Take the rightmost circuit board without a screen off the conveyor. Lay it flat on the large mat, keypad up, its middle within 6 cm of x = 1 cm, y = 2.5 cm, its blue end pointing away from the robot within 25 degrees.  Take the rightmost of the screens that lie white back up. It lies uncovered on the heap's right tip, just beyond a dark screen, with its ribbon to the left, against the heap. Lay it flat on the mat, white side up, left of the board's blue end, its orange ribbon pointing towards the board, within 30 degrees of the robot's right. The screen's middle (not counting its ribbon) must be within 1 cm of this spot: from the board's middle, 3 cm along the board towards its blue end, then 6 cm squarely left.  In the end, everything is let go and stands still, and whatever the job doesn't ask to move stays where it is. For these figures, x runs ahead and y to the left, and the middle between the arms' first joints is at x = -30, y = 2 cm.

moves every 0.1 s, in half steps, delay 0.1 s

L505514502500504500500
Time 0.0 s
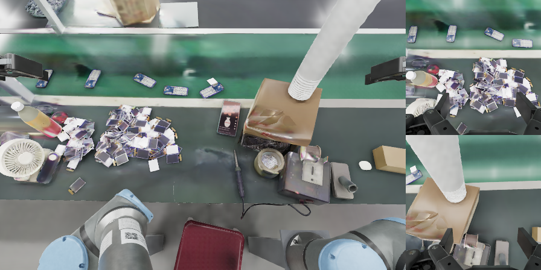C564 R598586327502589546600499498087 L400585330499588547600502500088

L510530503498506501500
L521562509496516500500
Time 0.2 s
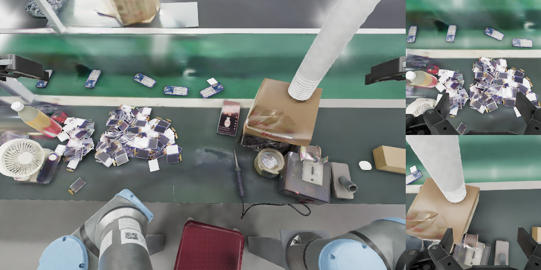C564 R598586327502589546600499498087 L400586330499588547600502499088

L529582515494522500500
L545612528490536502500
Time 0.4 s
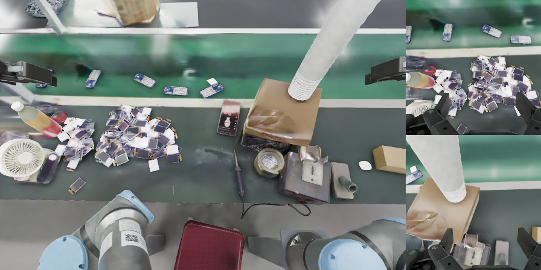C564 R598586327502589546600499498087 L402592331501589546600502494088

L555624537488542502500
L565630548484552504500
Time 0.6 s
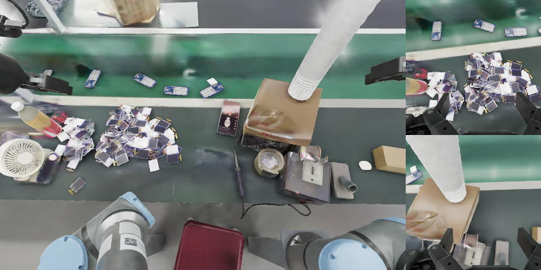C564 R598586327502589546600499498087 L406602334506590543598502483088

L568624556484556504500
L576618565483562506500
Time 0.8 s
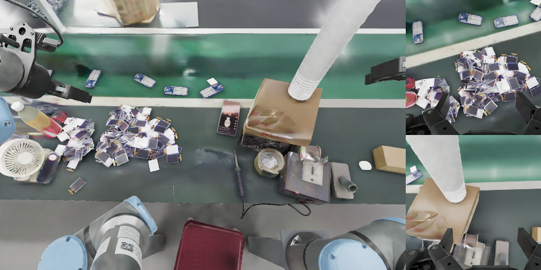C564 R598586327502589546600499498087 L412614338511592537594502467088

L576612570484564508500
L580604577483566513500
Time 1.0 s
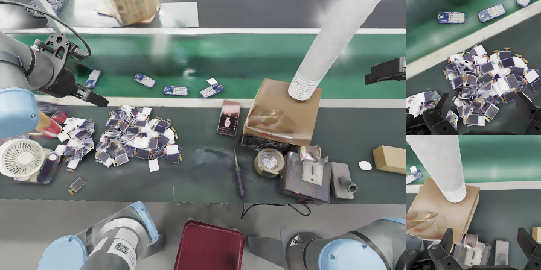C564 R598586327502589546600499498087 L419625344516594529586501449088

L578598582485566512500
L583592589486566514500
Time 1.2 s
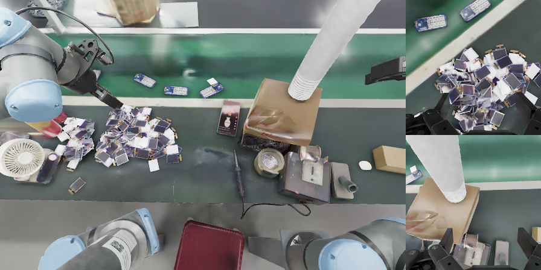C564 R598586327502589546600499498087 L426634351518596521574501432088

L581588591489566515500
L583582595491566516500
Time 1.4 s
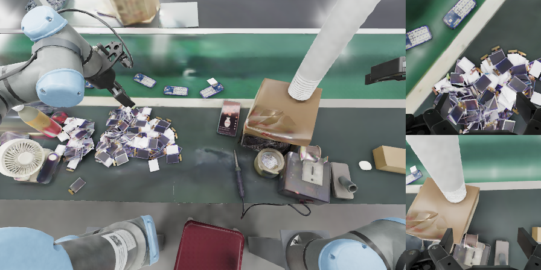C564 R598586327502589546600499498087 L433642358517598513558500419088

L582582597492566518500
L581578602494562517500
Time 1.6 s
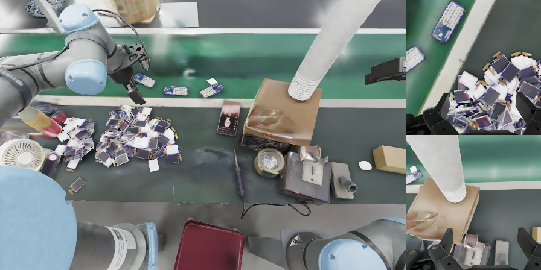C564 R598586327502589546600499498087 L440650367514599507540501408088

L581578606494560517500
L579576607497554516500
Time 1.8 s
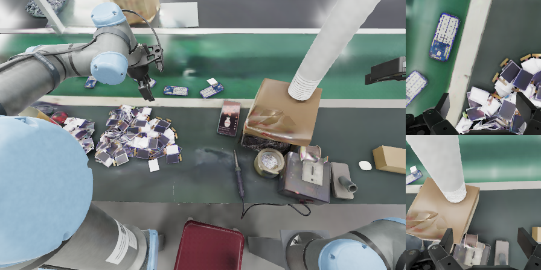C564 R598586327502589546600499498087 L448657376509600502521500402088

L577576608499550513500
L566570595500536511500
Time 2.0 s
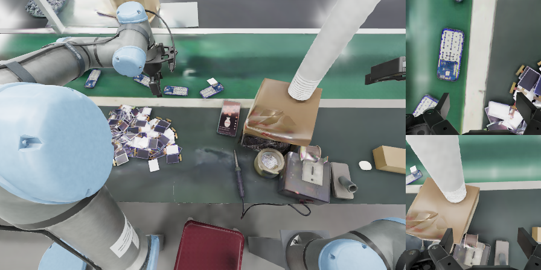C564 R598586327502589546600499498087 L455664386505600500504500400088

L553562585498526507500
L535546558500512504500
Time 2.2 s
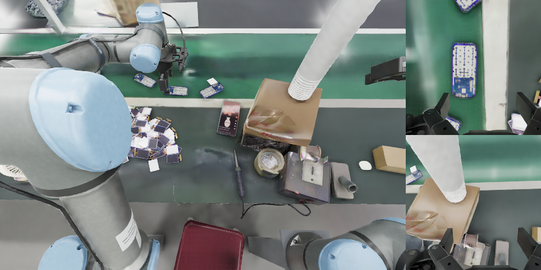C564 R598586327502589546600499498087 L461670395502600500493500400088

L524534540501506502500
L509516518
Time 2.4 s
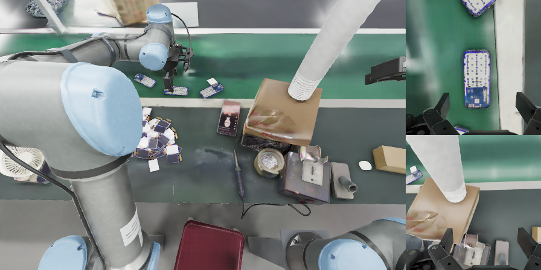C564 R598586327502589546600499498087 L464674400500600499489499401088

L505506509
hold
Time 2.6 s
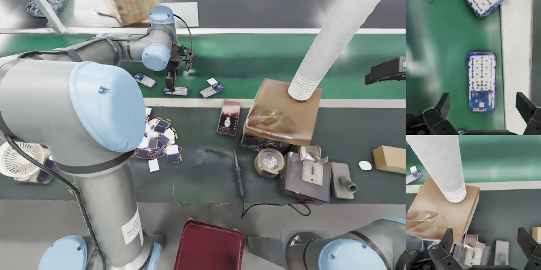C564 R598586327502589546600499498087 L464676401500600500489500401088

hold
L500512500500500500477
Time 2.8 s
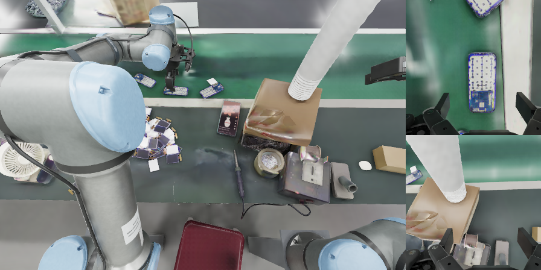C564 R598586327502589546600499498087 L464676401500600500489500401088

L499526498500500500477
L499546496500500500478
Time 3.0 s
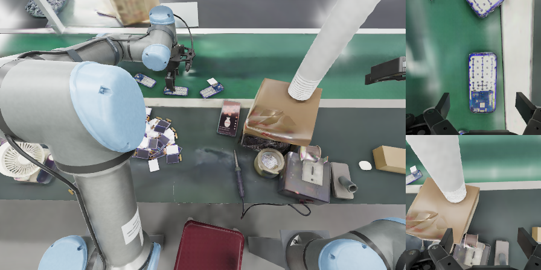C564 R598586327502589546600499498087 L464676401500600500489500401079

L498554494500500500493
L498546494
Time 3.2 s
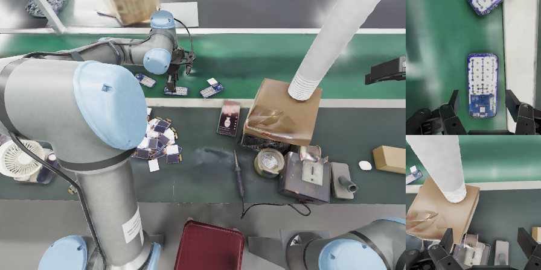C564 R598586327502589546600499498087 L464680401500600500489500401065

L499532496
L499518498
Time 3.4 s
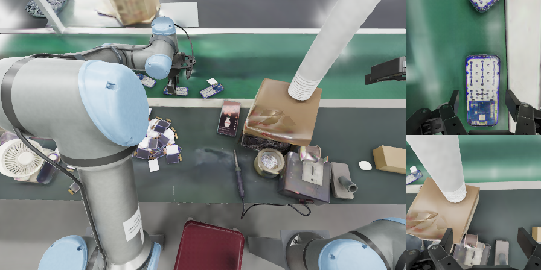C564 R598586327502589546600499498087 L464684401500600500489500401065

L497514499
L497508499498500501472
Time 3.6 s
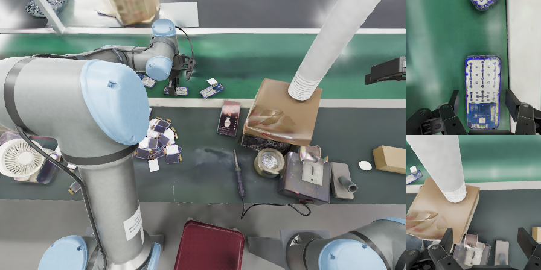C564 R598586327502589546600499498087 L464686401500600500489500401065

L497506499498500501472
L500504500500500500473
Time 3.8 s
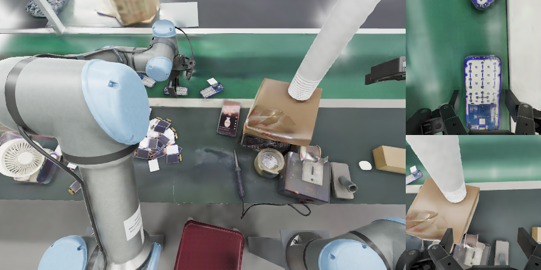C564 R598586327502589546600499498087 L464686401500600500489500401056

L500502500500500500488
L500502500500500500488
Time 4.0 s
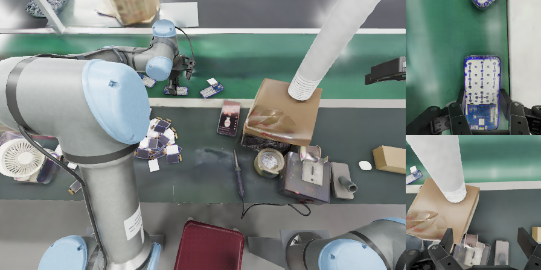C564 R598586327502589546600499498087 L464686401500600500489500401049

L499502498500500500488
hold
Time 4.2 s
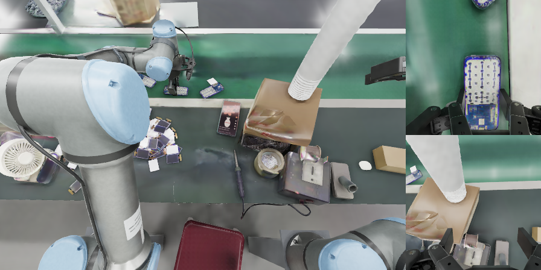C564 R598586327502589546600499498087 L464686401500600500489500401049

L499486498
L501472497
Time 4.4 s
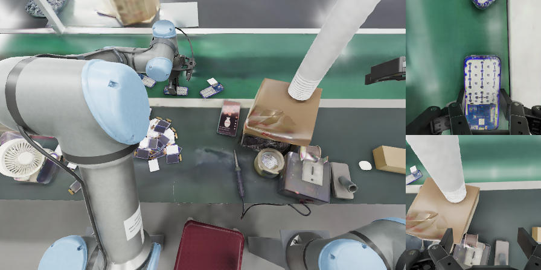C564 R598586327502589546600499498087 L464686401500600500489500401049

L507444480500510500490
L517426466500518500490
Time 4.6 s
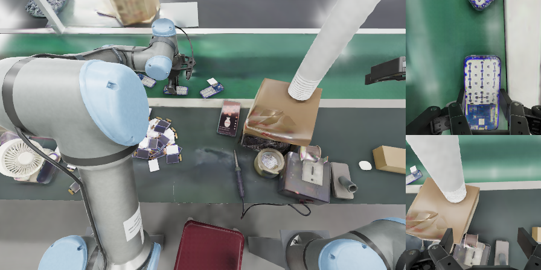C564 R598586327502589546600499498087 L464684400500600500489500401049

L535424423500538500490
L546436395500550500490
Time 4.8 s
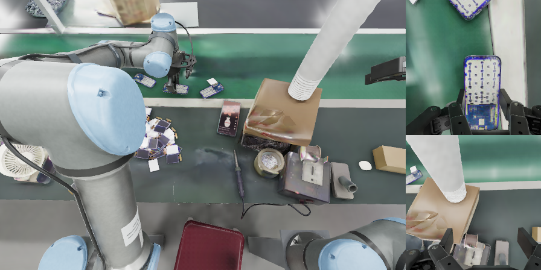C564 R598586327502589546600499498087 L466677396500600500482500402049

L555454368500562500490
L557464367500564500490
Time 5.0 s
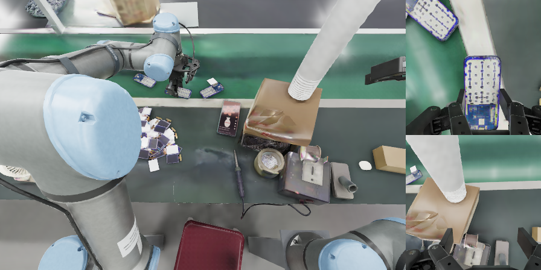C564 R598586327502589546600499498087 L470672386500600499466499406049

L559476362500566500490
L560480364502566499490
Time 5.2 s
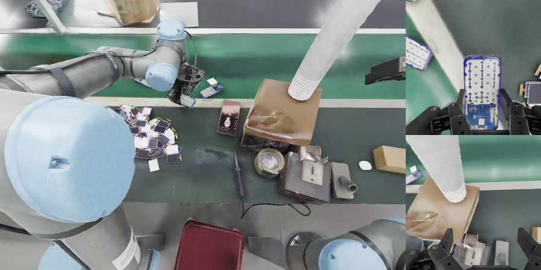C564 R598586327502589546600499498087 L475669374500600499447499415049

L559488362500566500490
L559494362500566500490
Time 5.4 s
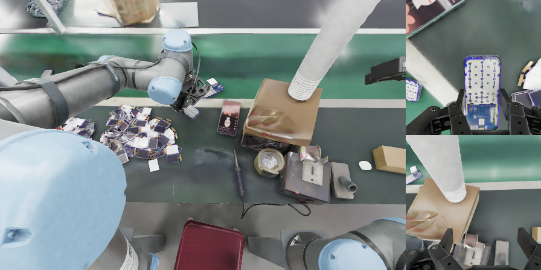C564 R598586327502589546600499498087 L481668361500600500431500428049

L559502362500566500490
L559506362502566499490
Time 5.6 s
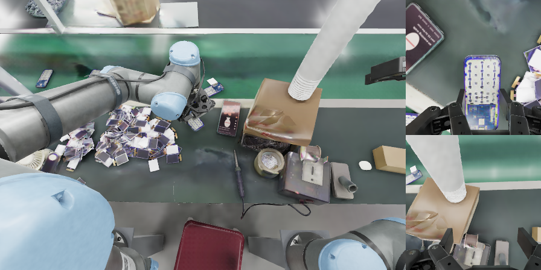C564 R598586327502589546600499498087 L486668349500600499417499444049

L559516362500564500490
L559524362500564500490
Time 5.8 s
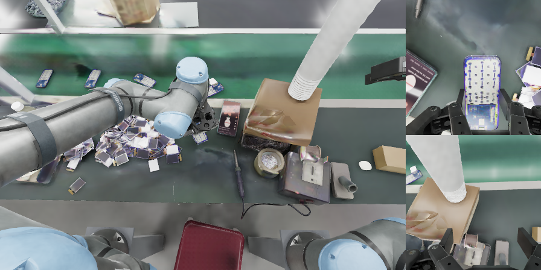C564 R598586327502589546600499498087 L491669336500600500408500462049

L552544378500558500490
L547558392500552500490
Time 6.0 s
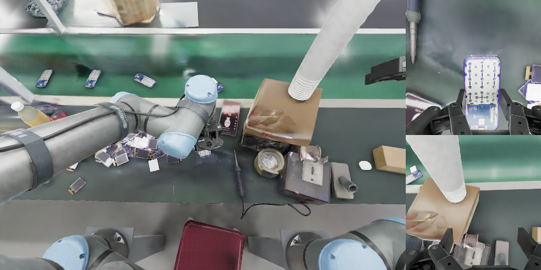C564 R598586327502589546600499498087 L497671324500600500402499480049

L530564431500534500490
L517560459500520500490
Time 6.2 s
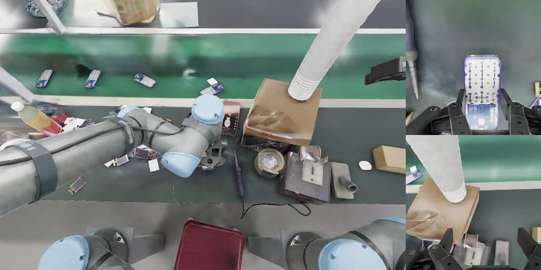C564 R598586327502589546600499498087 L500677315500600500400500496049

L504544488
L502530493
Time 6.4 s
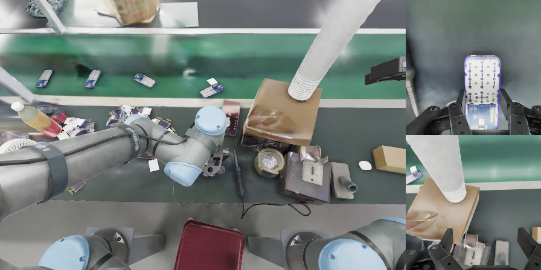C564 R598586327502589546600499498087 L502682312500600500400500501049

L501516497
L502512499
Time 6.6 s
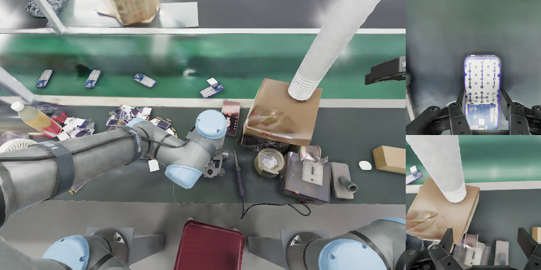C564 R598586327502589546600499498087 L502684312500600500400500501049

L502506499500500500514
L500504500500500500507
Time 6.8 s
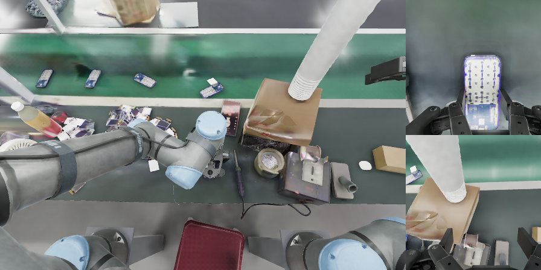C564 R598586327502589546600499498087 L502685312500600500400500501049

L499500498500500500507
hold
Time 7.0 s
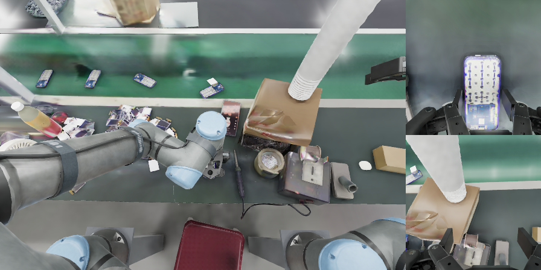C564 R598586327502589546600499498087 L502686312500600500400500501057

hold
hold
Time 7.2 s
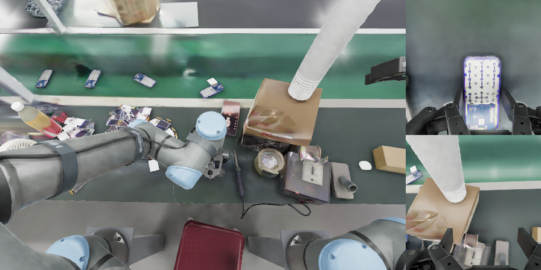C564 R598586327502589546600499498087 L502686311500600500400500501055

hold
L500488500
L498476501
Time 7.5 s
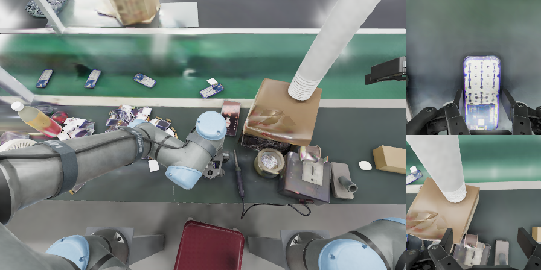C564 R598586327502589546600499498087 L502685311500600500400500501055

L480454510502496499500
L462444519504494500500
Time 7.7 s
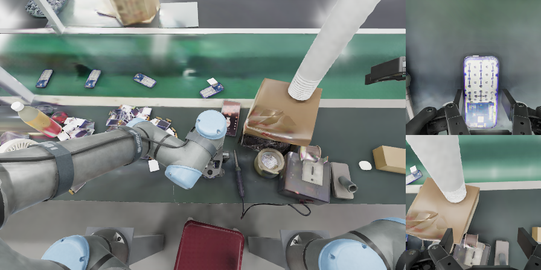C564 R598586327502589546600499498087 L501683311500600500400500501055

L421450534509488501500
L394468542510486503500
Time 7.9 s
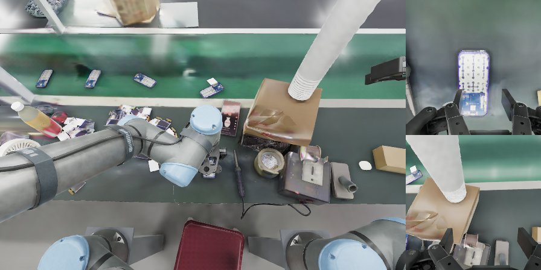C564 R598586327502589546600499498087 L497678313500600501400500499055

L373488550511484502500
L374496552511484502500
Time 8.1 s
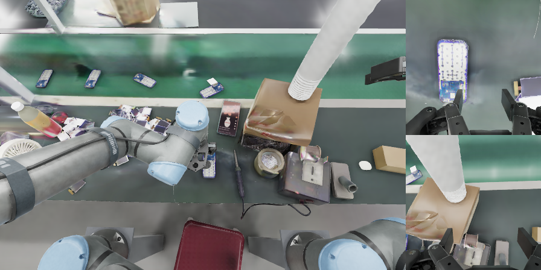C564 R598586327502589546600499498087 L487675317499600505400499494055

L391508545511486502500
L408512539510486503500
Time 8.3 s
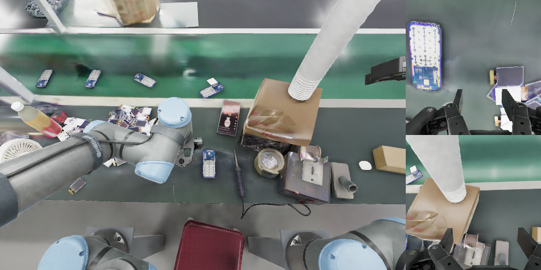C564 R598586327502589546600499498087 L476675322498600508401499489055

L441516524505492502500
L459516516503494501500
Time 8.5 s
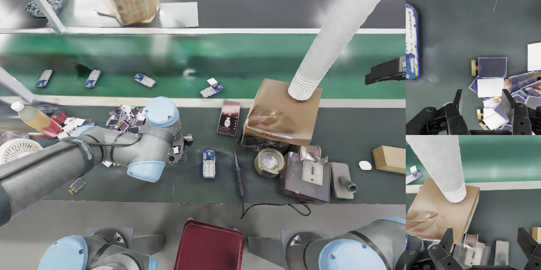C564 R598586327502589546600499498087 L469677325497599511401498486055

L481510507
L491506504
